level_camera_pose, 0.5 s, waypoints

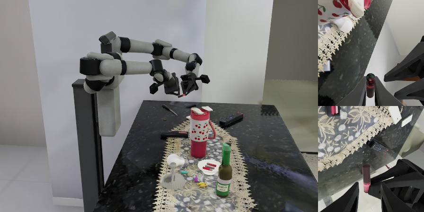R 92 520 1631, 44 70 56, -8 -59 80, 24. L 133 533 1653, -31 40 -86, -45 -86 -24, 9. Camera 800, 0 34 94, 100 0 0
R523630658544570556492441580024 L533633663469540414455414476009

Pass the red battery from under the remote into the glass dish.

R523630657544570556490442581025 L533633663469540414455414476006
